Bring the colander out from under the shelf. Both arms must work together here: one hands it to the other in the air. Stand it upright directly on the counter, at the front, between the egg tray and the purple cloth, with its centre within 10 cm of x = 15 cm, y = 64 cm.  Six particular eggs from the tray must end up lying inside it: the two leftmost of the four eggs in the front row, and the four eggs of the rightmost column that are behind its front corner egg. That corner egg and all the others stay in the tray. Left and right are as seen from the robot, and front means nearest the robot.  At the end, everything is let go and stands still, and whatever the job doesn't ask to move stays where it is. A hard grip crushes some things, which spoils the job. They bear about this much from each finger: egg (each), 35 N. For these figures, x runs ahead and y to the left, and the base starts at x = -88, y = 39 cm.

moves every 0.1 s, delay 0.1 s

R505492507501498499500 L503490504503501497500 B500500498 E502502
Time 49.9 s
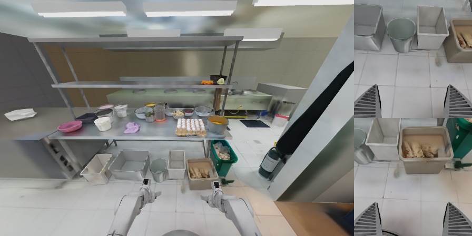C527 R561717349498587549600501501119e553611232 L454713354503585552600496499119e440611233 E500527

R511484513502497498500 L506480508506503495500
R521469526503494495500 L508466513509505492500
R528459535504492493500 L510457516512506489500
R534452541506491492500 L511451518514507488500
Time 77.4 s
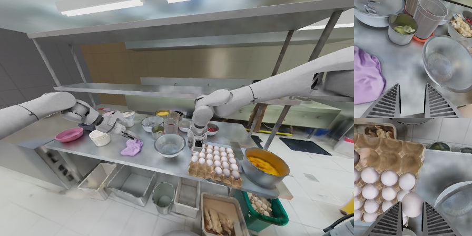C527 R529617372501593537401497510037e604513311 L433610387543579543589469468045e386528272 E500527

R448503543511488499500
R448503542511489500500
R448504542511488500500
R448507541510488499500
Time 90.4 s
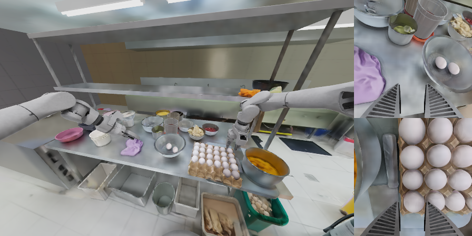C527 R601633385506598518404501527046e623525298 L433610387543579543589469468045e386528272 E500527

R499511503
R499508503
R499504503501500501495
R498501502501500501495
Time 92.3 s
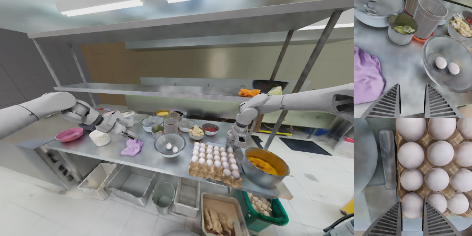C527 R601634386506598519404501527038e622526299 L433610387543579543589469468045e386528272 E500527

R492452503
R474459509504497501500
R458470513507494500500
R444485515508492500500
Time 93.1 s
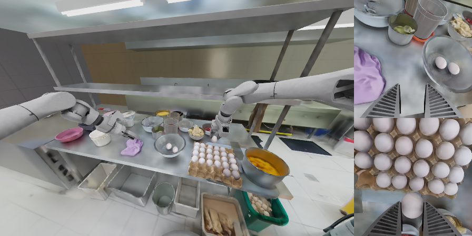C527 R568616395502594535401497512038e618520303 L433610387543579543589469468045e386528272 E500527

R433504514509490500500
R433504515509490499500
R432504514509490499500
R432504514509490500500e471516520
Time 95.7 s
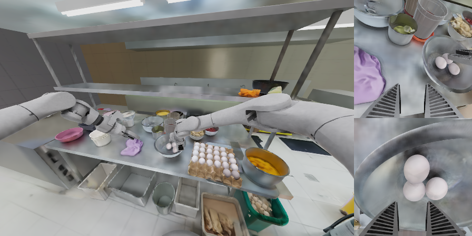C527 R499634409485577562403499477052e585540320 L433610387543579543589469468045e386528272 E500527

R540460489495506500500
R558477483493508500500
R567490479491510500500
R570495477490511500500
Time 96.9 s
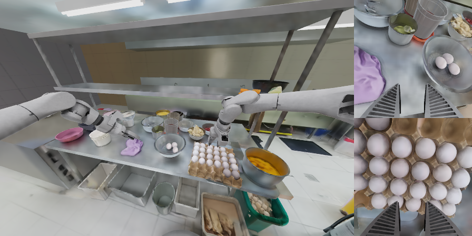C527 R571623382502595530401498515047e624529297 L433610387543579543589469468045e386528272 E500527

R562507478493509500500
R555514480494507500500
R537518486496504500500
R523519493
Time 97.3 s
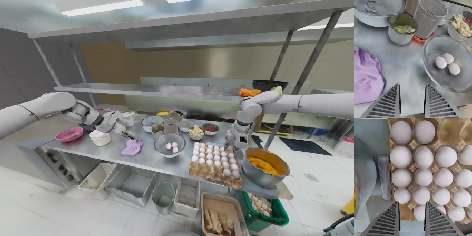C527 R593626374505598520404499526047e630531289 L433610387543579543589469468045e386528272 E500527

R511514495
R505507496
R502502498
R502502498
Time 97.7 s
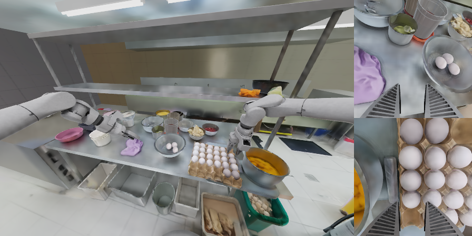C527 R597630373505598519404499527047e631532287 L433610387543579543589469468045e386528272 E500527

R502502498
R502502498
hold
hold
hold
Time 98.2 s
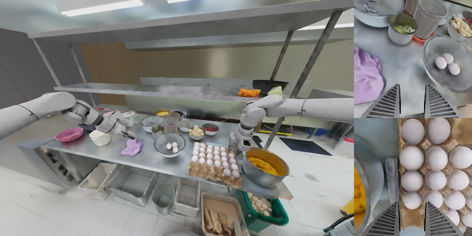C527 R598631373505598519404500527047e631532287 L433610387543579543589469468045e386528272 E500527

hold
R502507501
R503513501
R503516501
R501515503
R500512502
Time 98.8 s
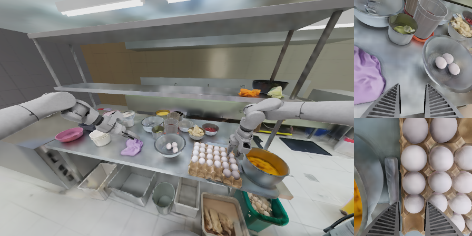C527 R599635373505598519404500527047e630534287 L433610387543579543589469468045e386528272 E500527

R500509502
R500504501500500500495
R500501501500500500495
R500501501501500500495
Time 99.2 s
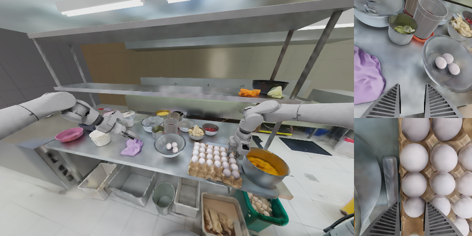C527 R599638373505598519404500527043e630534288 L433610387543579543589469468045e386528272 E500527

R500501501501500500495
R499500500500500500495
R500500500500500500495
R500500500500500500495
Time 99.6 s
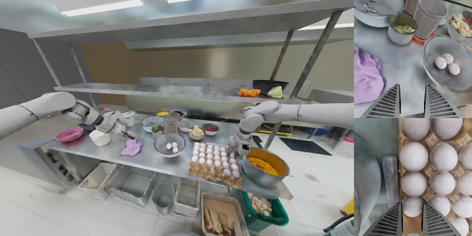C527 R599638374505598520404500527036e630535288 L433610387543579543589469468045e386528272 E500527

R500500500500500500495
R500500500500500500495
R500500500500500501495
R500500500500500500508
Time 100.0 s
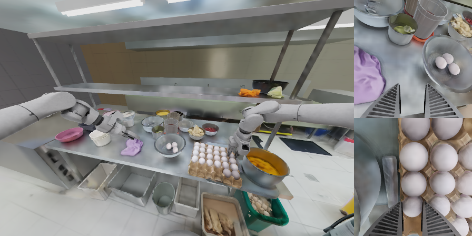C527 R599638374505598520404500527035e630534288 L433610387543579543589469468045e386528272 E500527

hold
hold
hold
R500488500
R500476500
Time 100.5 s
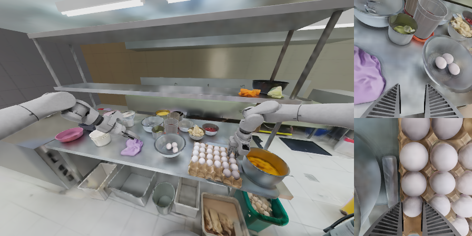C527 R599638374506598519404500527035e630534287 L433610387543579543589469468045e386528272 E500527

R493457502
R487444505
R466454511503496501500
R448469513504493501500
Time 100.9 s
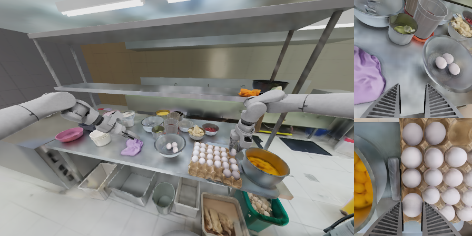C527 R596623373506598519404501527035e630530288 L433610387543579543589469468045e386528272 E500527

R434485513504492501500
R428493514505491500500
R424498512505490500500
R424500510504489500500e471488531
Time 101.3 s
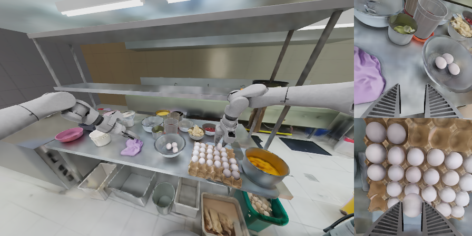C527 R571617378503597525401499516035e623525297 L433610387543579543589469468045e386528272 E500527

R425501510504489500500e466488532
R425499511505490500500
R425499512505490501500
R424500510504490501500
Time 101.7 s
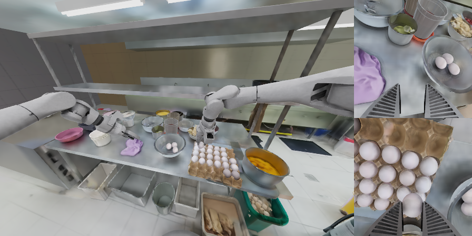C527 R541618382500595531400499502035e609522310 L433610387543579543589469468045e386528272 E500527

R425501511504490500500
R424501510504490500500
R424502510504490500500
R424503510505490500500
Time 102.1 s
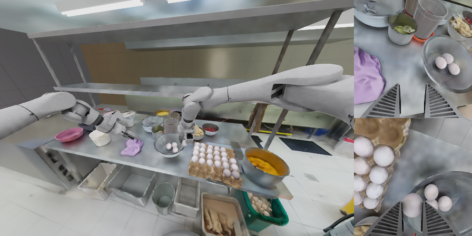C527 R512618386495593536401499489035e590524319 L433610387543579543589469468045e386528272 E500527

R432515507504491500500
R440527505503492500500
R461540501501495501500
R480549498
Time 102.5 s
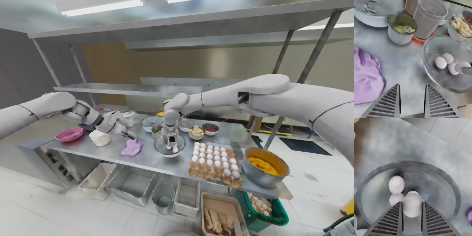C527 R488626390491591540402500479035e571530323 L433610387543579543589469468045e386528272 E500527

R493541499
R495528498
R497514500500500500516
R498505500500500500516
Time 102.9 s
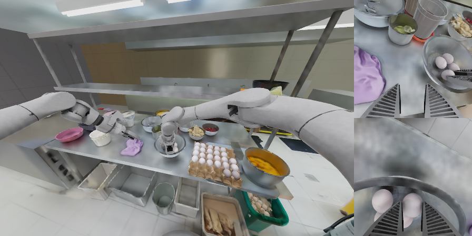C527 R485640389491591539402500478038e567538323 L433610387543579543589469468045e386528272 E500527

R498500501500500500509
hold
hold
hold
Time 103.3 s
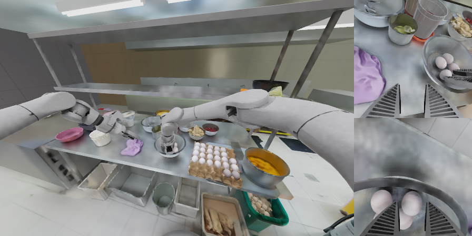C527 R485641390491591540402500478049e566538323 L433610387543579543589469468045e386528272 E500527

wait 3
R501488499
R502476499
R508458500
R515448499
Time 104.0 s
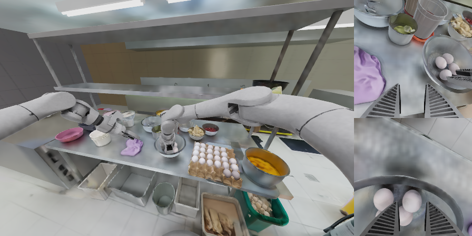C527 R486635388491592539403500478049e568536323 L433610387543579543589469468045e386528272 E500527

R536459495499505501500
R554474491498508501500
R564486489498509500500
R568493488497510500500
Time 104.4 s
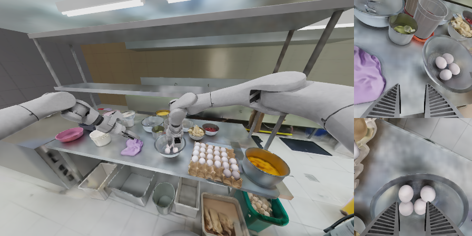C527 R501623384493593537401499484049e583527321 L433610387543579543589469468045e386528272 E500527

R569497487496511501500
R569497486496511501500
R568497486497510500500e547489473
R568497486497510500500e544489470
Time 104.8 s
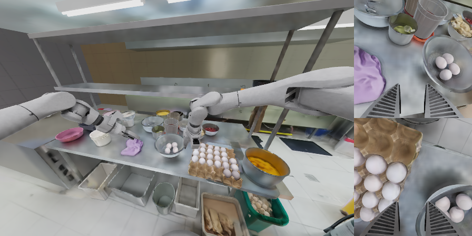C527 R529623377498595531400499497049e603524314 L433610387543579543589469468045e386528272 E500527

R565493487497510501500
R565495486497510501500
R566497485497510501500
R567497485497510501500
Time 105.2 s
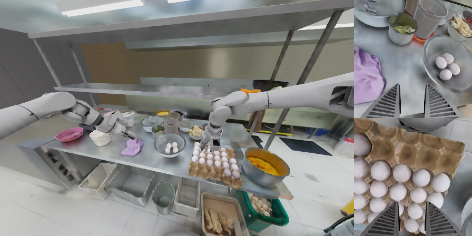C527 R555624371502597526401499510049e620523301 L433610387543579543589469468045e386528272 E500527

R567497485497510501496
R567498485497510500500
R560505488498508500500
R552511491499506500500
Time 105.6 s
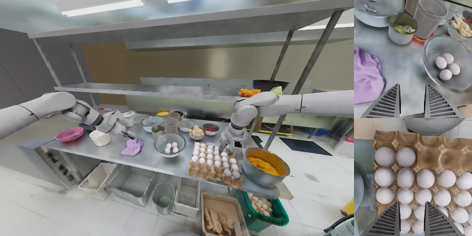C527 R582624364505598520403500523045e631526286 L433610387543579543589469468045e386528272 E500527

R535514493499503501500e508503482
R521515496e504499489
R510502505
R504498503
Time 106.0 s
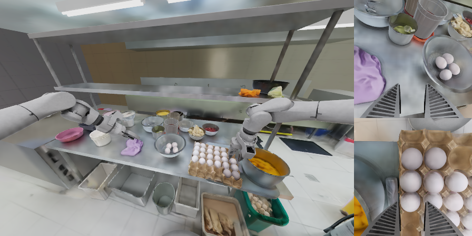C527 R594631361505598518404500526045e634528279 L433610387543579543589469468045e386528272 E500527

R501498502
R501498502
R501498502
R501499502
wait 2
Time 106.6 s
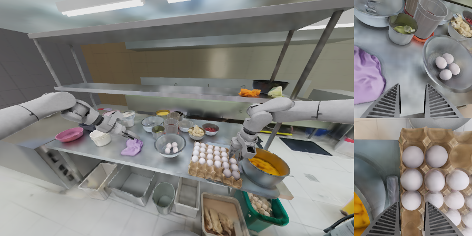C527 R595630362505598519404499526045e634528279 L433610387543579543589469468045e386528272 E500527

hold
R502505501500501500500
R502511501500502499500
R502516500
R500517500
R500514500
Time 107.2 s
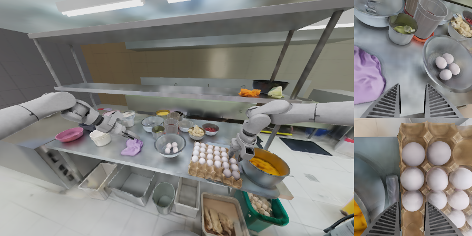C527 R595634363506598520404500528045e634529280 L433610387543579543589469468045e386528272 E500527

R500510500
R500506499500500500495e499495502
R500504499500500500495e500494501
R499496505501500500495
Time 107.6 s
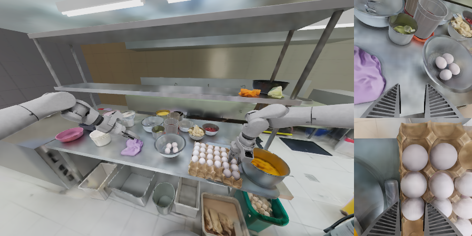C527 R596638362505598519404500528042e634529281 L433610387543579543589469468045e386528272 E500527

R499498502500500500495
R499500500500500500495
R499500500500500500495
R499500500500500500495
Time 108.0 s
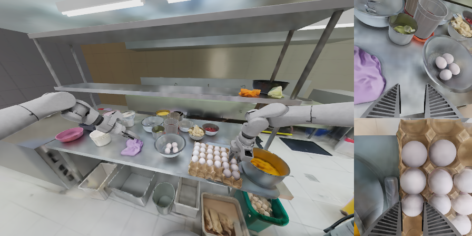C527 R596637363506598519404500528038e633528281 L433610387543579543589469468045e386528272 E500527

R499500500500500500495
R499500499500500500508
hold
hold
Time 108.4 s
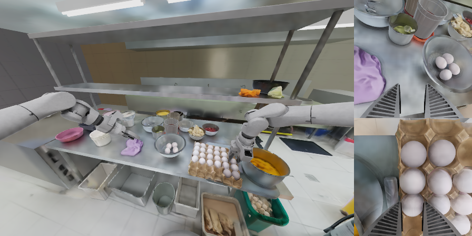C527 R596637363506598519404500528038e633528281 L433610387543579543589469468045e386528272 E500527

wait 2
R500489500
R501477500
R495461503
R490450507
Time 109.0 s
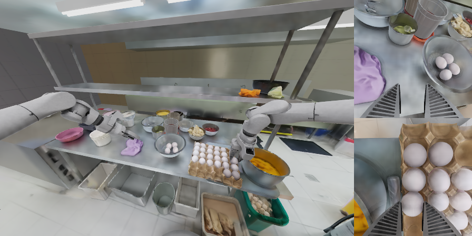C527 R596632362506598518404501529038e633526281 L433610387543579543589469468045e386528272 E500527

R474458516504496500500
R460471523506494500500
R446486527507493500500e483479528
R439496530508492500500e478483533
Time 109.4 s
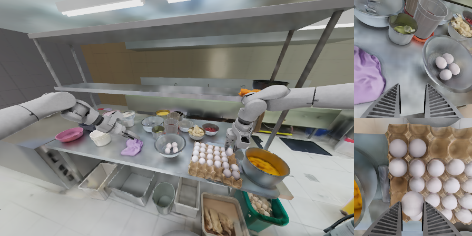C527 R584617369505597524403499524038e631520285 L433610387543579543589469468045e386528272 E500527

R438501529508491499500
R438504528508491499500
R437505528508491499500
R436504528508490499500
